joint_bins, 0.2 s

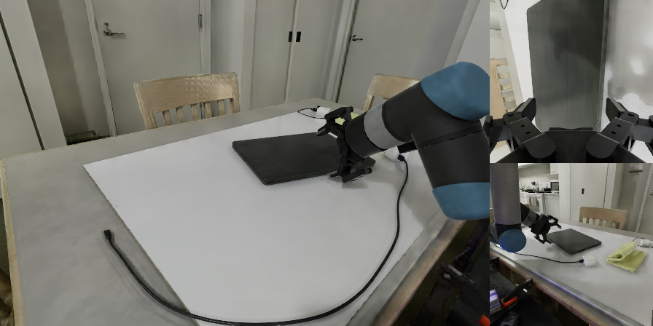R joints -192 -52 149 -236 -94 94, 481 15 61, 72 -23 -65, -62 20 -76, 85. Camera 193 511 307, 66 -59 -46, -64 -76 5

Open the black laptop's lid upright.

127 130 128 126 129 128 255
